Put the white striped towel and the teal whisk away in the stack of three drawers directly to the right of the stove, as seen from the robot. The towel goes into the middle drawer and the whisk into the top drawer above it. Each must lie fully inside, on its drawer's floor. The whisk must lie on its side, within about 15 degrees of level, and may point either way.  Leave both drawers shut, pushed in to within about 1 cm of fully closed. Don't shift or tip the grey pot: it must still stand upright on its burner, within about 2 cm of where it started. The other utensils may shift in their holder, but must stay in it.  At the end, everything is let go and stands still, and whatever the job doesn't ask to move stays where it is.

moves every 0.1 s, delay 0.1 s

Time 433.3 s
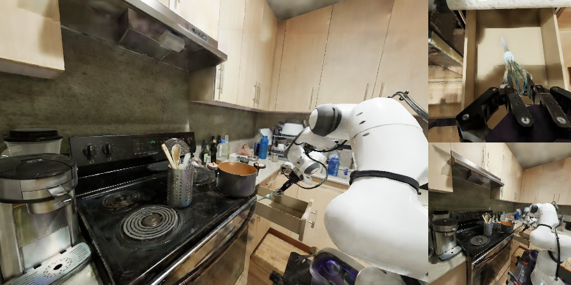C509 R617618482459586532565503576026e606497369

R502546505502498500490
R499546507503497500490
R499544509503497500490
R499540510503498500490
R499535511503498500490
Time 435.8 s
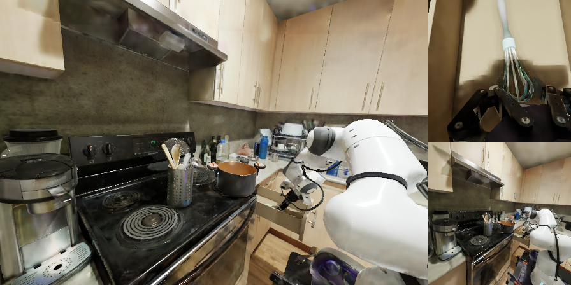C509 R619645483459585533563501578054e612515377

R499498499
R499499498
R499499498
R499499498
R499499498
R499499498
R499499498
R499499498
R499499498
R499499498
R499499498
R499499498
R499499498
R500499498
R500499498
R500498498
R500498499
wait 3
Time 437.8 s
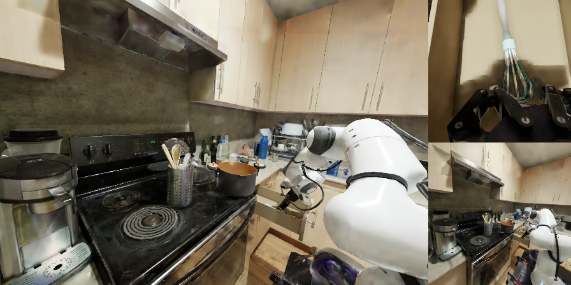C509 R619644483458585533563501578054e612514376

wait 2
R506483495502498498500
R511465491505496497500
R516448487507494496500
R519438484508493496500
R520436480509492496500
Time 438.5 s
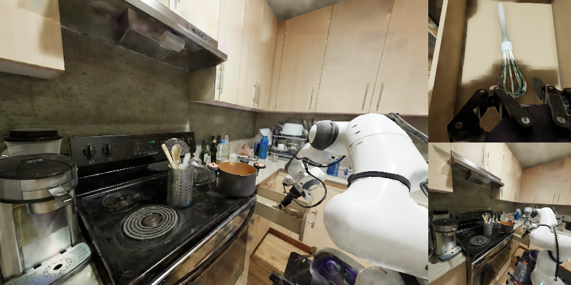C509 R623633482460585535560495580054e612506373

R518438477509491496500
R517446474509489496488
R518453473510488496488
R521463471512486495490
R524470469514485494500
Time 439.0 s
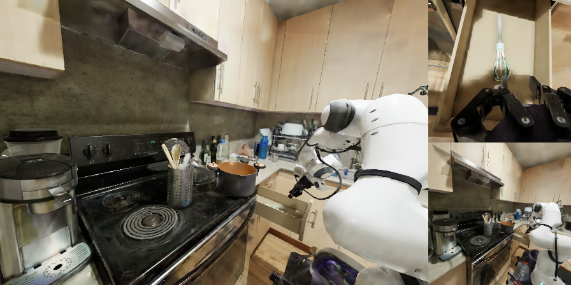C509 R631615476462583541551482584042e613492363

R528479467516483493500
R530485467517482493500
R521491476512486495500
R522493478513486495500
R523493479515485494500
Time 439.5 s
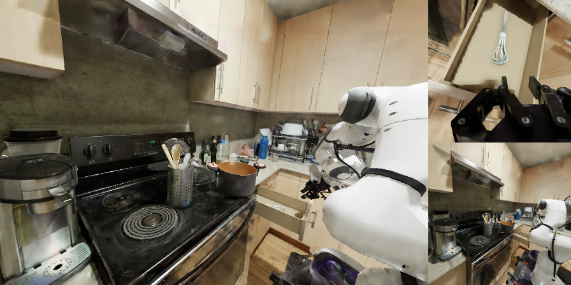C509 R643609464462579548534464587042e618485354

R517494485513488495500
R523493481514487494500
R526492479515485493500
R520492484513487495500
R524492481514486494500
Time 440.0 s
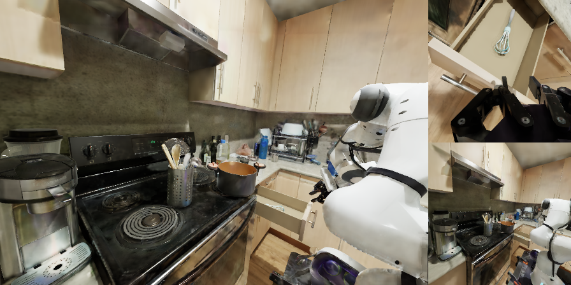C509 R653608455460574554515447583042e623484348

R527493480516485493500e515500487
R527497479519483492500
R528502479520482491500
R523512483520482490500
R519521488520482490500
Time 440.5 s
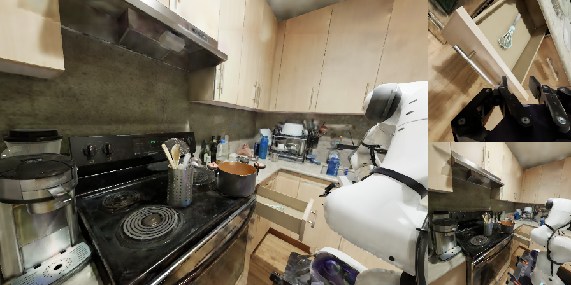C509 R661607447456567560496432573042e628485344

R511534495520481491500
R506542501520481491500
R504548508521481491500
R503551513522482491500
R505538515517487494500
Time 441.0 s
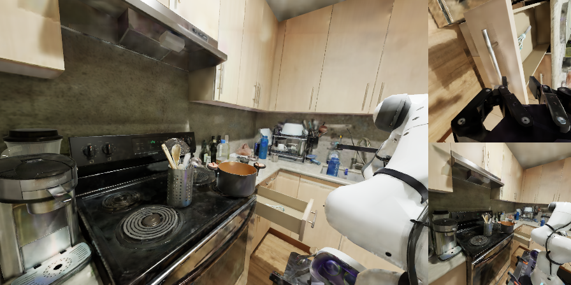C509 R662618441450560562471420553042e636492344

R504534518515490495500
R502531521514491496500
R497527526511493497500
R494525529508496498500
R494521529506498499500
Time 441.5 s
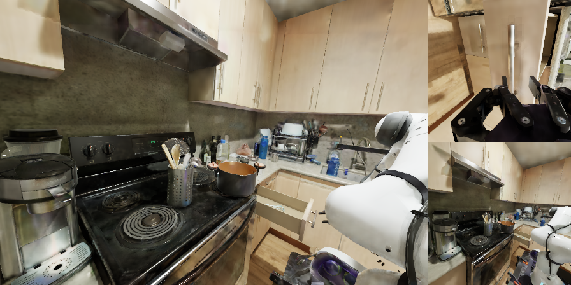C509 R658631445445554564461416537042e643503347

R496518527504499499500
R500515523503500498500
R503514520502501498500
R506512517502501497500
R507512515502501497500
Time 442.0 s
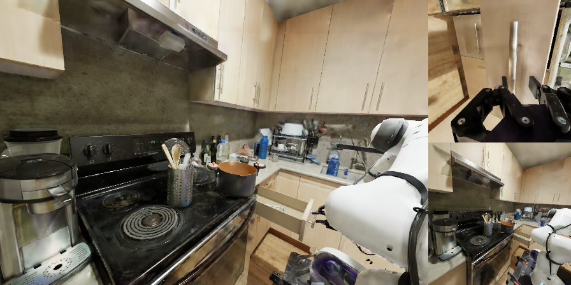C509 R654633449443552564461415535042e644507350

R507511514502501498500
R506511513502501498500
R507511512502501498460
R507510512502501498460
R508510511502501497460e501512506
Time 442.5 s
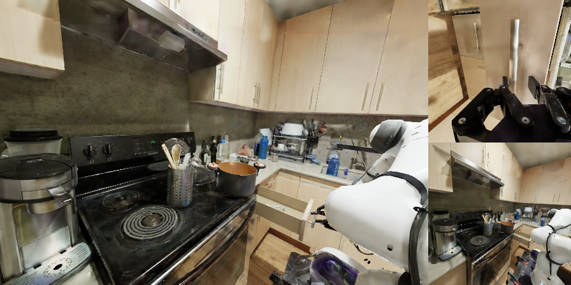C509 R653634450443552564461415534035e644508350

R508509511502501497470e501511506
R506505512502500498479
R505502514502500499487
R506502513502501499487
R507502512502501499487
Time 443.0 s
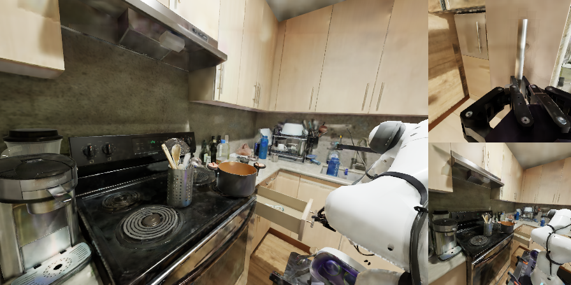C509 R653636450444552564460415534013e644509351

R508502511
R509502510
R509502510
R509502510
R499501518
R489500526
R478500535
R470500542
R465500545
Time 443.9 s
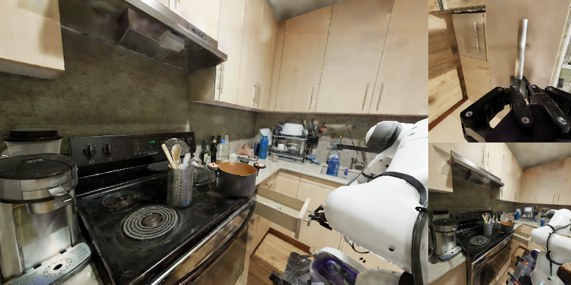C509 R649636454443552564460415534013e643509353

R475500537
R477500535
R478500534
R476500536
R482500531
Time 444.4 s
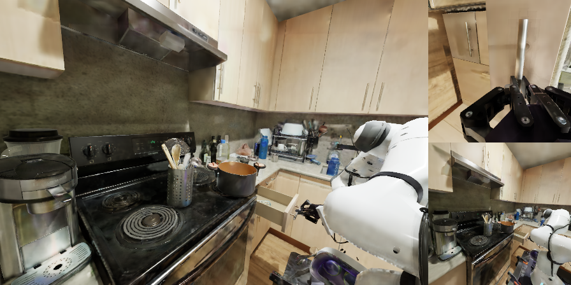C509 R635636466444552564459415534013e638511359

R478500534
R476500536
R472500539
R479500533
R476500535
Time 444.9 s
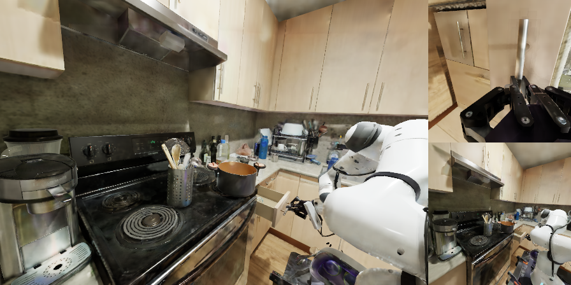C509 R625636474444552564459415533013e634512363

R475500536
R472500538
R478500532e484512516
R476500534e483513517
R474500536
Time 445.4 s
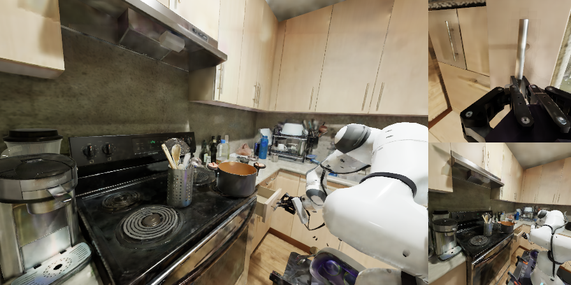C509 R614636483444552564459415533013e629515368

R471500538
R478500532
R476500534
R474500535
R470500538
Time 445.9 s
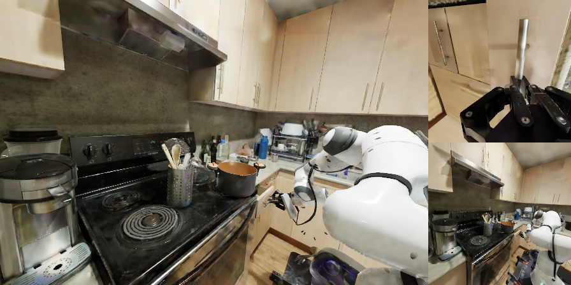C509 R603636493444552564459415533013e623519373

R477500533
R475500534
R474500534
R477500532
R478500531
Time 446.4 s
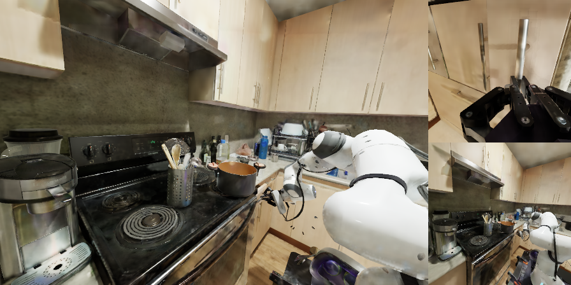C509 R592636502444552564459415533013e616524378

R481500529
R484500525
R488500522
R491500520
R494500517
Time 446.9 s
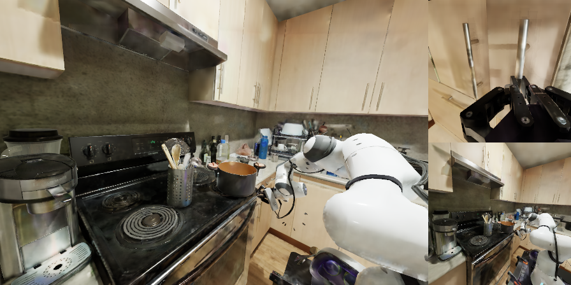C509 R585636508444552565459415533013e611528380

R497500515
R498500514
R498500514
R499500512
R499500513
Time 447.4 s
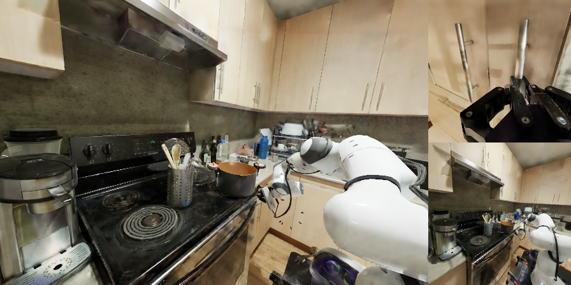C509 R582636511444552565459415533013e609530381

R499500513
R500500512
R500500512
R500500512
R500500512
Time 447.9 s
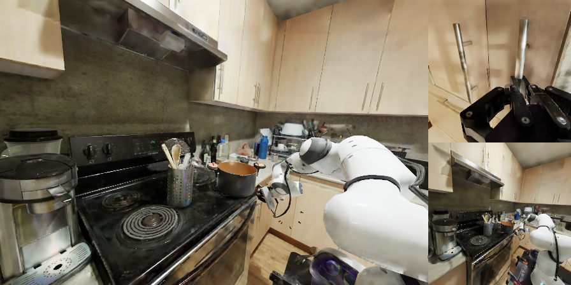C509 R581636511444552565459415533013e609530382

R500500512
R500500512
R500500512
R500500512
R500500512500501499531
R500500512500501499531
R500500511500501500531
R502503508499501500522
R501502506499501500513
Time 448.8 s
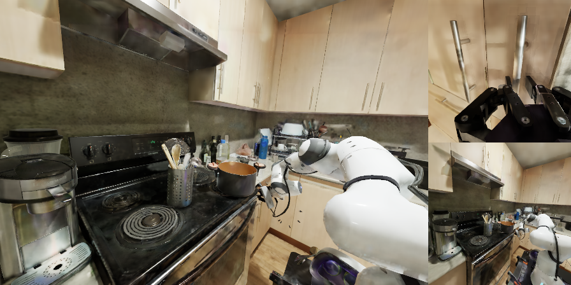C509 R581637513445552565459415533039e608531382

R499499506
R500500500
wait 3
R509492489
R519483478
R528475467
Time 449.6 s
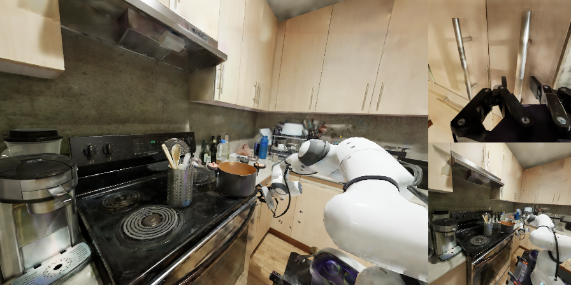C509 R582637513445552565459415534044e609531382

R536468457
R538464449
R536463444
R523471452500497500500
R511481461500497500500
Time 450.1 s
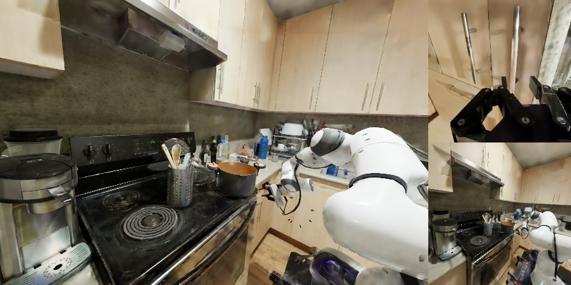C509 R595628506447552567460415535044e615520377

R501489470500497500500
R496495477500497500500
R497496481
R500496483
R502496485
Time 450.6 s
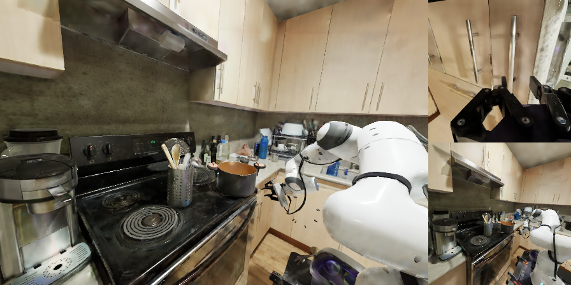C509 R596625501446553566459415534044e618514374

R502498487
R500500491
R498501495
R497502499
R498502502
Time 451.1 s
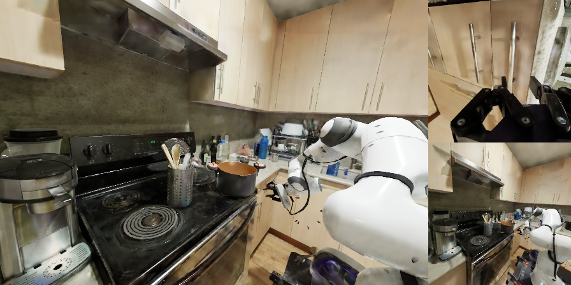C509 R597624496445552565459415534044e619511372

R499501503
R500501503
R500501503
R500501503
R500501503
R500501503
R501501503
R501501503
R501501503
R501502502
R501503502
R501503501
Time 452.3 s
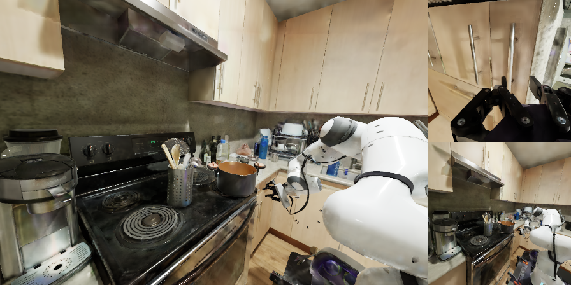C509 R596624497445552565459415533044e619511372

R501503501
R501503501
R501502501
hold
hold
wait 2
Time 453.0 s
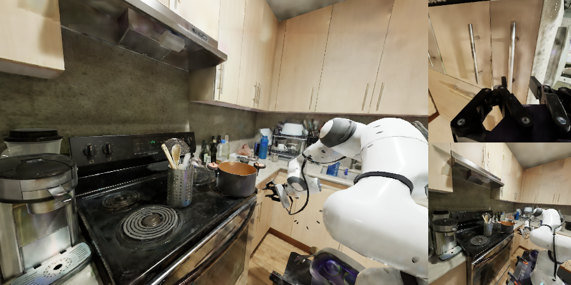C509 R596624497445552565459415533044e619511372

hold
hold
hold
hold
hold
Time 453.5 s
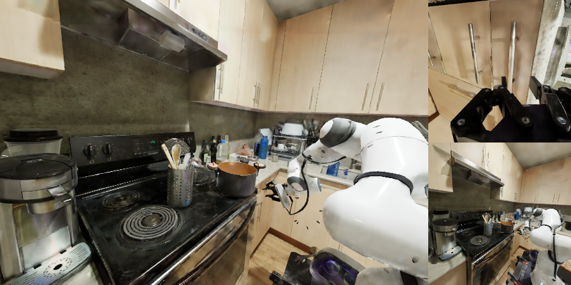C509 R596624497445552565459415533044e619511372

done
